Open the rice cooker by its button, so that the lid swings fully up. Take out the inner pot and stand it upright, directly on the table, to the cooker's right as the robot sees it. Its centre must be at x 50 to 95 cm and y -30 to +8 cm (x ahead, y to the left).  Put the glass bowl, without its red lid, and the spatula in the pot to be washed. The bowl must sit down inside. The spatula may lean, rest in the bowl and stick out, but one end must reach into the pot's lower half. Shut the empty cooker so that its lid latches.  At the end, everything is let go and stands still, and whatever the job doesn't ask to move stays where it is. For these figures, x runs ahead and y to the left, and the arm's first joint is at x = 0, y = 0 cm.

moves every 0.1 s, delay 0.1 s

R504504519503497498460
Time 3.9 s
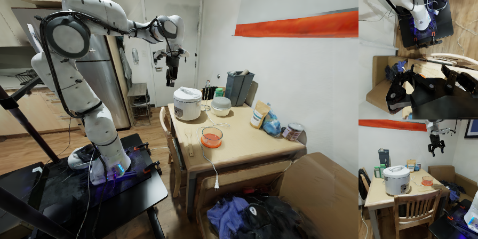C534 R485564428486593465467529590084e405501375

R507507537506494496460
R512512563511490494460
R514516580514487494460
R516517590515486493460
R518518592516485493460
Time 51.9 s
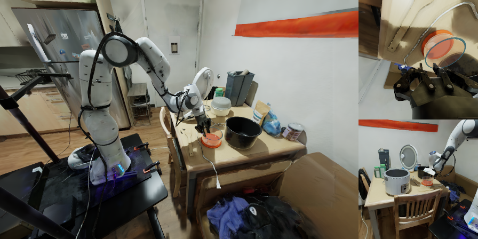C534 R547641412536590476573489567036e439512392

R506546499
R506535500
R506522501
R506510501
R505503500
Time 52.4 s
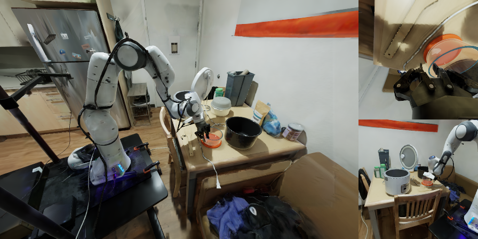C534 R547652411534591475573491567036e445517397

R503501500501500500464
R501501499501500501464
R499502500501500501467
R498502501500500501475
R498502501500499501484
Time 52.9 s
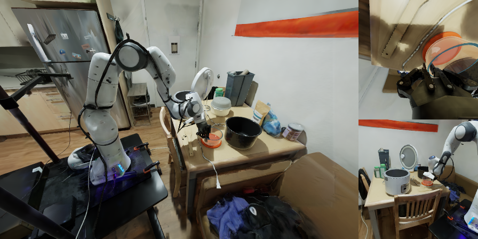C534 R549653411534591476574490566012e446518397

R498501501499499501492
R498501498499499501493
R498501497499500501494
R498501497499500501494
R498501497
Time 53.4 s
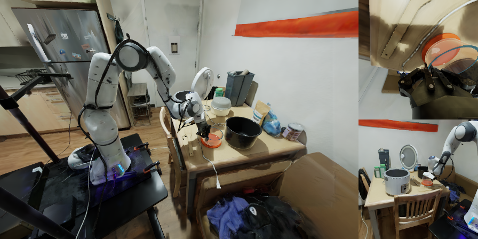C534 R549653412534591476574489567007e446518397

R498501497
R498501498
R498501498
R498501498
R498501498
R498501498
R498501498
R498501498
R498501498
R498501498
R498501498
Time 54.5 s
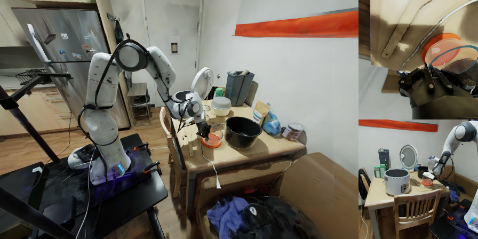C534 R548653412534591476573490567007e446517397

R499501498
R499501498
R499501498
R499501498
R499501498
R499484498
R499468498500499500494
R499441499499496501494
R501416503499493500494
R504394509500490499494
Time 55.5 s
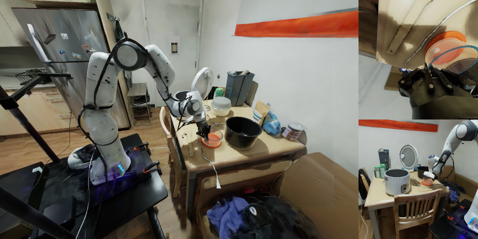C534 R547649409530591472574497568007e444516395

R507381512501488498494
R523381513501486497494
R537388512500484497494
R563413511499483498494
R584437511498483498494
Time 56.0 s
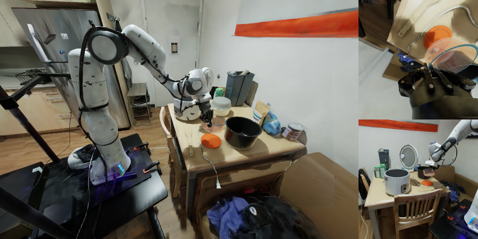C534 R550617409529591472563504577007e433508386

R600459512497484498494
R612473513496484497494
R618480516495485497494
R621481517495485497494
R619480517495485496494
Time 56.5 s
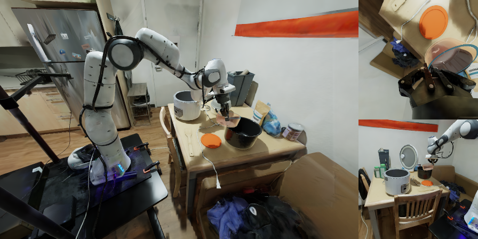C534 R577607408529592473547510587007e447517391

R613479517496485496494
R588478516497488495494
R569487516498490493494
R552494516499490492494
R536492515499492493494
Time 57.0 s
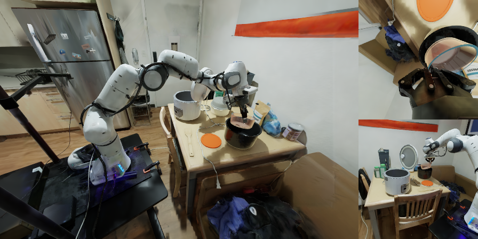C534 R603611409529592472534517592007e468538396

R527486513500495493494
R522478512501497493494
R519472511502498492494
R517471510502498493494
R516472509502498493494
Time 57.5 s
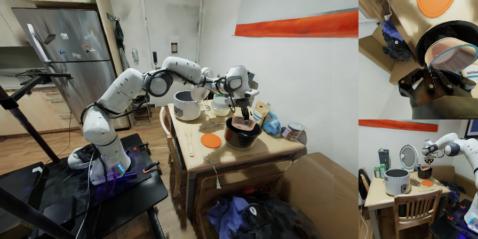C534 R607615411530591472530518594007e472544396

R514477507501498494494
R510486505501499495494
R506495502500499497494
R503500501
R501502500
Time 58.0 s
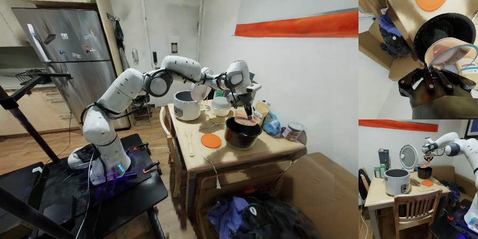C534 R611608413535590474530515594007e472545396

R501503499
R500502499
R499502498
R499501498
R498500499
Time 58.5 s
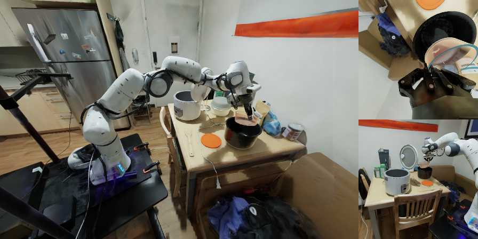C534 R612608413536590474529515594007e472545396

R498499499
R498499500
R498499500
R498499500
R496516500
R495532499
R494551499499500500494
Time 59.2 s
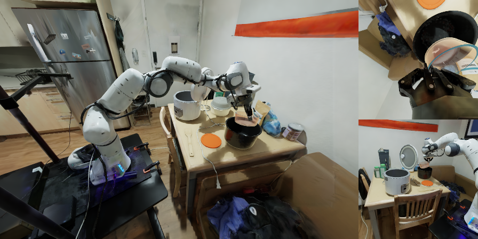C534 R612610413537589474529516594007e472545396

R493563498
R495567499
R497566500
R500556500
R502545500
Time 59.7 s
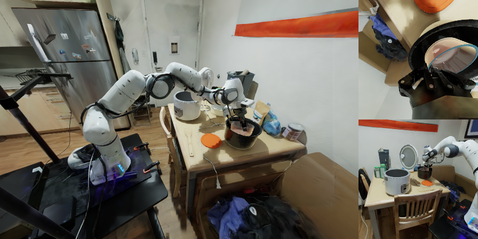C534 R609633412536590474528516595007e473548397

R503529500
R504517499
R504508498
R504504498
R504503498
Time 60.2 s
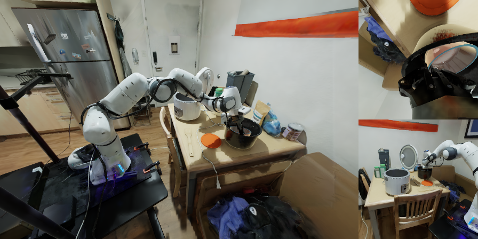C534 R609644413536590474527516595007e475552398

R504503497
R504503497
R504503497
R504503497499501498514
R504502497499501499514
R503502497499501499513
R501504499499501500505
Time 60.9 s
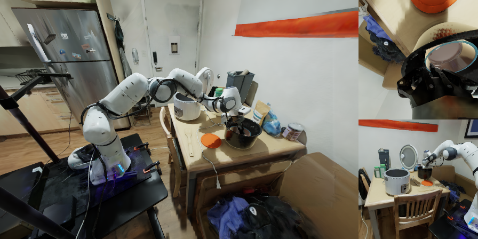C534 R610643412537589474528515595018e475553398

R500505500
R499505501
R500505500
R500504500
R501502499
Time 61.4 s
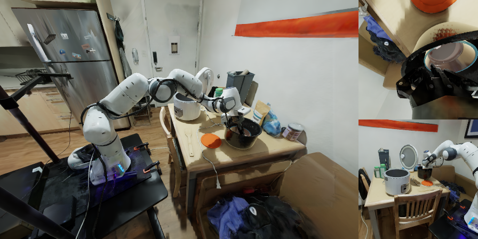C534 R610644412537589473529516594020e475553399

hold
hold
hold
hold
hold
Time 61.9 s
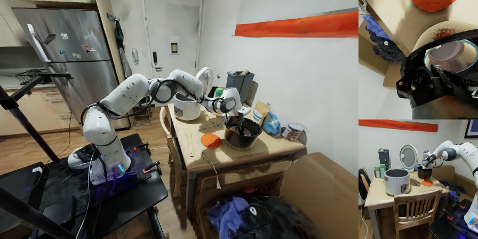C534 R610644412538589473529516594020e475554399

hold
hold
hold
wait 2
R499482501501502500500
R499464501502503501500
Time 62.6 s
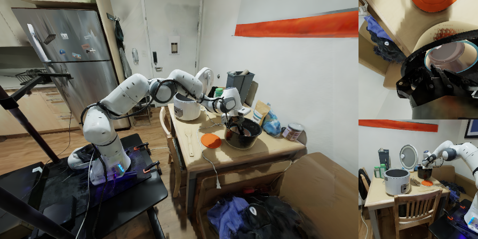C534 R610644412537589473529517594020e475553399

R495439501503507501500
R490421501504509502500
R463436501508518503532
R437459503512526504532
R413489504514532505530
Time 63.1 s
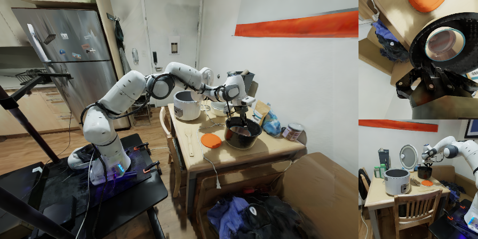C534 R609625412533590472541513590026e472547398

R398508503514535507522
R389515500515536507514
R385515498515536507505
R384512497516536506500
R385510498516536505500
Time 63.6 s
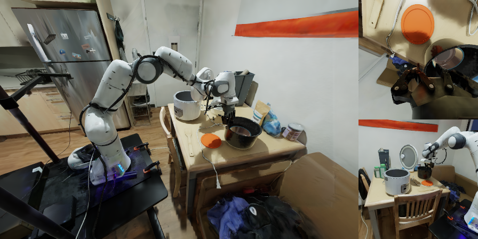C534 R580627415516596476575504566053e459529398

R388515499516535503500
R391520499516534502500
R397532500515530502500
R403541499513527501500
R413547499511522500500
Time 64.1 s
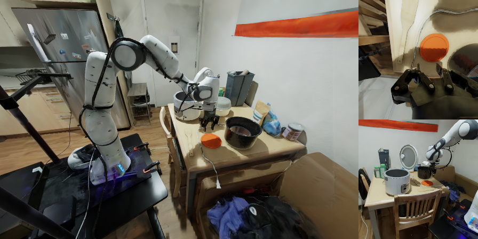C534 R546636416502599488596502529052e444515392

R422550500510519500500
R436542501508515499500
R449533501507512499500
R467516502505508498500
R480503502504505497500
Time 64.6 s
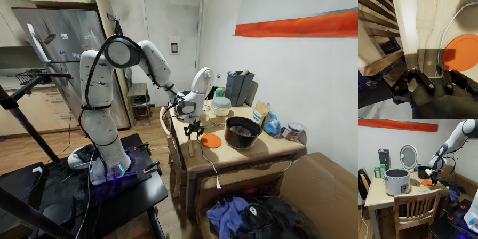C534 R522655415497600496600503509052e440512391

R490495502503503497500
R493492503503502497500
R494492503503502497500
R493492502503501497500
R493494502503501498500
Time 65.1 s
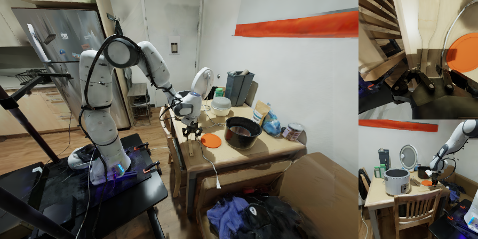C534 R520656415498600498600502506052e439512391

R494495501
R496497501
hold
hold
R502502499
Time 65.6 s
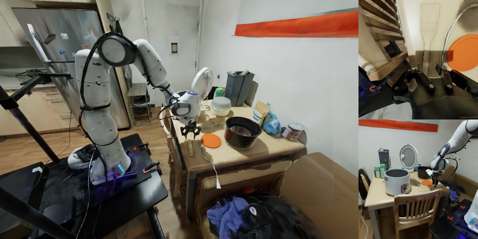C534 R518654416500600500600500505052e437510389

R503502499
R503502499
R503502499
R503502499
R503502499
R503502499
R503502500
R503502500
R502502501
R502502501
R502501501
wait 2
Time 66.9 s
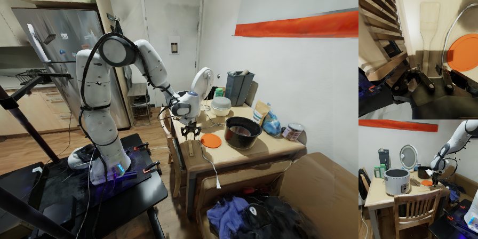C534 R518655416499600500600501505052e437510389

hold
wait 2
R499512496500501500500
R499524493500503500500
R499531493
R498535494
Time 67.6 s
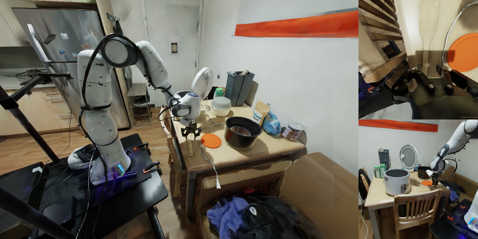C534 R519657415499600500600501504052e439511390

R498529496
R499521498
R500512500
R501507501
R502503501
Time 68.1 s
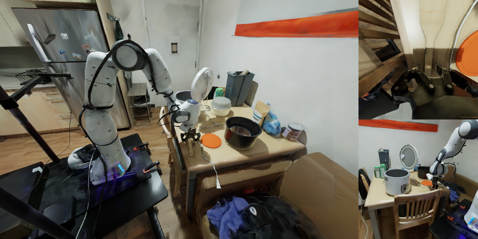C534 R518667414499600500600501503052e444515393

R502502500
R501501500500500499460
R501501500500500499460
R501501500500500500460
R498502500500500500460
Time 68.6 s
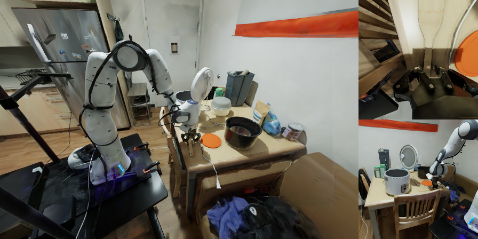C534 R519667414500600500600500503037e445516394

R500500500500500500468
R500500500500500500476
R500500500500500500476
R500500500500500500476
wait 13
R501483500
R502467500
R511443498497498498490
R517423496494496496490
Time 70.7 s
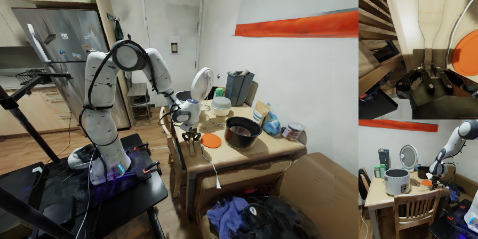C534 R521664415501600500600499503024e443515393

R523409495491495495490
R524403495490495494490
R525404494490495494490
R526407492489495493490
R535415490488495493490
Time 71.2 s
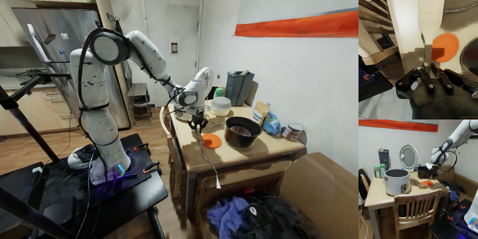C534 R532635414508599492599493513024e433508386

R543421488487495492490
R557436486486494491490
R569449484484493491490
R579464482483492491490
R588476481482492491490
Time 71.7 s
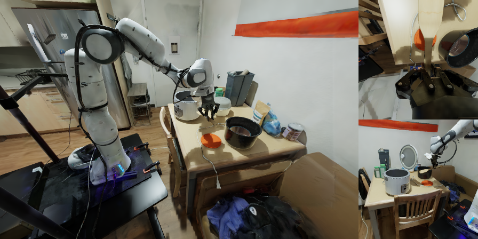C534 R550608412521596481596483523024e431507384

R594483481482492491490
R596485481482491491490
R598484482482491490490
R599481483482491489490
R601479485482490489490
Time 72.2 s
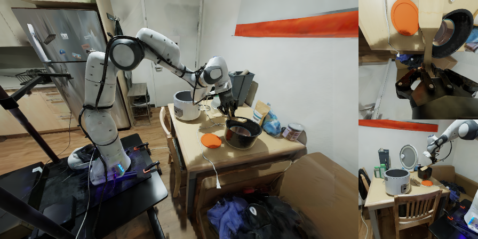C534 R581602405534589468591478536024e447517393

R602478486482490488490
R600488488482490488490
R599498490482490488490
R575527497484491489490
R553550504486492491490
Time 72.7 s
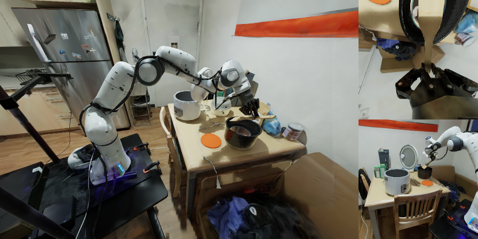C534 R612599400547578459583475550024e465535398

R530558509489494493490
R516554512492496494490
R508540512494498494490
R504530512495499495490
R502522511496500495490
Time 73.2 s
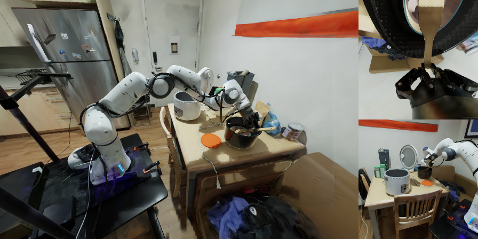C534 R621623401553573456579477557024e473552401

R501518511497500496490
R502508508497500496490
R503500505497500496490
R504493503497500495521
R504490503497500495521
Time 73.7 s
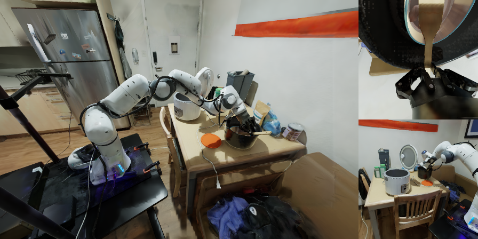C534 R620631403553572456579477557024e474556403

R504491503497500496521
R503492503497499496515
R502494503498499497507
R501497502
hold
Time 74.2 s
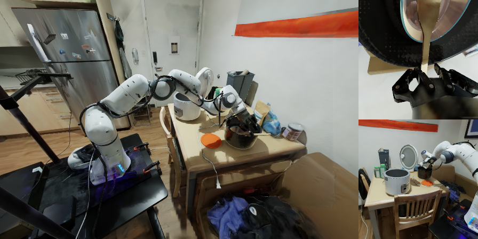C534 R622629404556569455578475558045e474556404

hold
R499501498
R499501499
hold
hold
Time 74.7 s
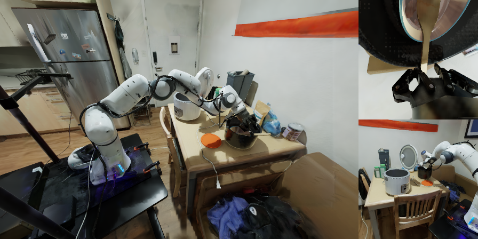C534 R622629404556569454578475558045e474555404

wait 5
R494482504503499502500
R490465508507497503500
R477446518512495506460
R463434526517492508460
R445437536520490511460
R430446543522488512466
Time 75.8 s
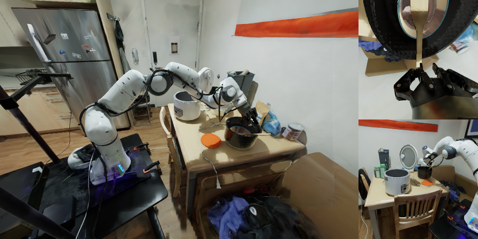C534 R619615409557573463576470558030e470545401

R420456548522488512475
R415463550522487512483
R414465548522487512492
R416464545522488511500
R418462542522488510500
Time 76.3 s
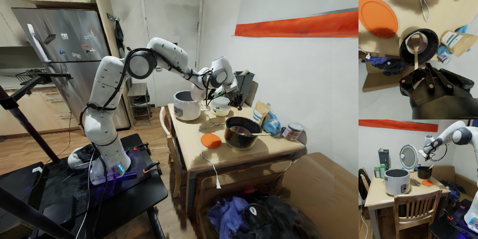C534 R596598429551586493572463559000e453522394

R420460540521488510500
R422460540521488509500
R423459539521489509500
R424460539521489509500
R424460539520489510500
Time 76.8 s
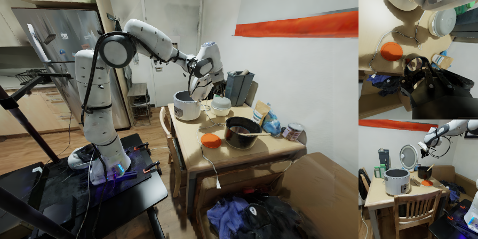C534 R570584449541588524568454557000e436509386

R428463539519490509500
R431466539517490508500
R440476540514492507500
R447485540510493506500
R455490538505496505500
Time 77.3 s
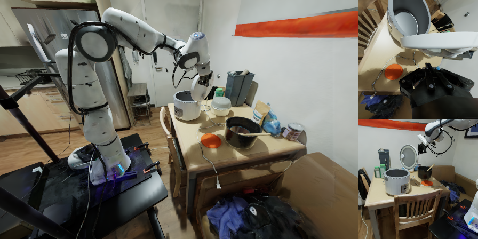C534 R546572466529584546566447553000e423504381

R461490536501497504500
R462490537498500504500
R458490541495500505500
R447494553494500506500
R439499562492500508500
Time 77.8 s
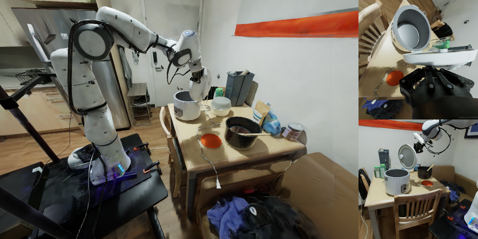C534 R534570478527585545566449556000e419503382

R437510564491500509500
R440518563490500509500
R448530559490501509500
R455539556490501508500
R463549551490502508500
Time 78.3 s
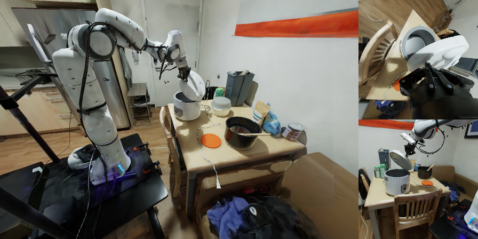C534 R511575498522591535568460562000e418504386

R469556547490502508500
R477557540490502508500
R484556533491502508500
R492548526492502507500
R497540520492503506500
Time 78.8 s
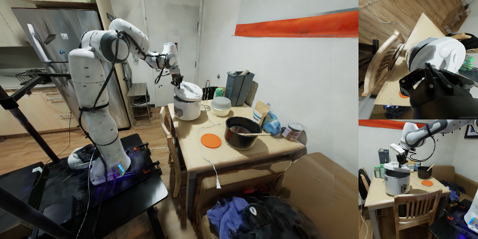C534 R498596511517596524569471566000e425508396

R502527514494503504500
R505517510496503503500
R507509507498503503500
R508505504499502502500
R508505503499502502500
